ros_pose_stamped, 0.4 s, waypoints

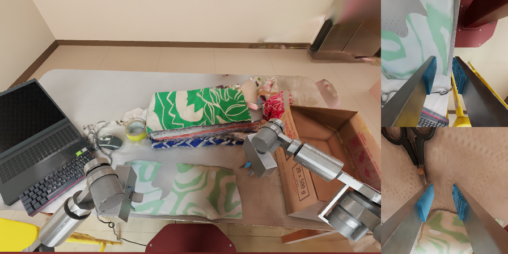R 390 -252 30, 0 0 -100, -96 -27 0, 30. L 233 205 86, 1 0 -100, -100 2 -1, 25. Base. Head 0 53. Camera 59 -1 756, 61 0 -79, 0 -100 0
right_pose: {position: {x: 0.3899, y: -0.2516, z: 0.0304}, orientation: {x: -0.795, y: 0.606, z: 0.000, w: 0.001}}
right_gripper: {position: 0.0301}
left_pose: {position: {x: 0.2332, y: 0.2050, z: 0.0855}, orientation: {x: -0.698, y: 0.716, z: -0.002, w: 0.003}}
left_gripper: {position: 0.0250}
base: {forward: 0.0000, left: 0.0000, turn_left: 0.000}
head: {pan: 0.000, tilt: 0.920}

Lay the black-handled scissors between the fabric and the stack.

right_pose: {position: {x: 0.4148, y: -0.2426, z: 0.0262}, orientation: {x: -0.833, y: 0.553, z: 0.000, w: 0.001}}
right_gripper: {position: 0.0304}
left_pose: {position: {x: 0.2331, y: 0.2048, z: 0.0855}, orientation: {x: -0.699, y: 0.715, z: 0.001, w: 0.002}}
left_gripper: {position: 0.0255}
base: {forward: -0.0003, left: 0.0000, turn_left: -0.001}
head: {pan: 0.000, tilt: 0.918}
